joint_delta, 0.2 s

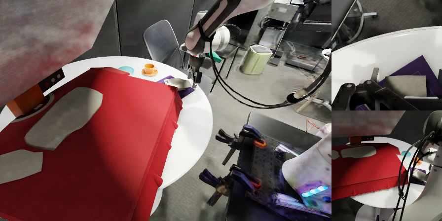R joints -22 36 -8 -112 8 147 -74, 525 -308 29, -2 0 -100, -64 77 1, 83. Camera 327 446 526, 29 -67 -69, -87 -48 10

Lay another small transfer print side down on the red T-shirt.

R488508511507508508486499
